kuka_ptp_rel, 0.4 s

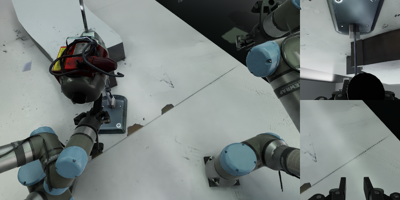R joints -72 -55 -111 -78 83 16, 380 -439 429, 49 1 -87, 0 -100 -2, 30. L joints -145 -55 -154 -17 134 144, 217 167 258, 84 0 -54, -1 100 0, 38. Camera -177 -43 925, 55 -2 -84, -5 -100 -1

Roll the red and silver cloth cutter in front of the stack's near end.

R: PTP_REL {A1 0.70, A2 -1.92, A3 0.09, A4 2.08, A5 1.39, A6 -1.60}
R: GRIP(29.2)
L: PTP_REL {A1 0.01, A2 0.03, A3 -0.05, A4 -0.11, A5 -0.12, A6 0.00}
L: GRIP(28.2)
